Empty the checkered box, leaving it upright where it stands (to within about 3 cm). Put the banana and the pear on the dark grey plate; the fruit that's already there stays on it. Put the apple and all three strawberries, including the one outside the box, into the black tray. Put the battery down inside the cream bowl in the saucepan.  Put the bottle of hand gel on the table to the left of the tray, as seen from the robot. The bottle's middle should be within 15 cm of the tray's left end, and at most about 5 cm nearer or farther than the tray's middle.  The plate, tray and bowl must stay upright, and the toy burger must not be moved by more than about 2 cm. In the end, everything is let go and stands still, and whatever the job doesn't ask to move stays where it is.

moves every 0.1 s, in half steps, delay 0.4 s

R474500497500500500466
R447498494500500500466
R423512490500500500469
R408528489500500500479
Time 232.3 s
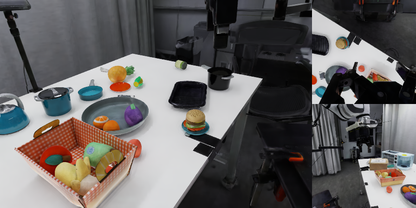C529 R526525352507599510492511401088e638436334

R406546488497506505488
R408558489495512513500
R414564490492518523500
R422564489488522530500
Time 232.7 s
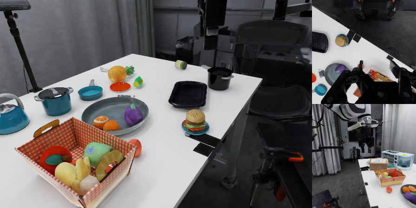C529 R519525352506599510493511401056e633435334

R429564488486524534500
R438566493485526535500
R441566495484528537500
R443568496484528537500
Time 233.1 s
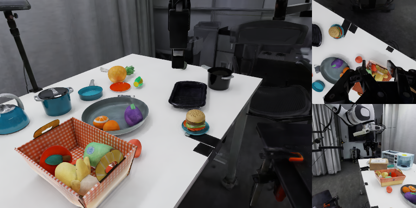C529 R507533350499600508488508401054e623435336

R443568496484528537500
R442568498485528535500
R440568497485528535500
R438568496485526535500
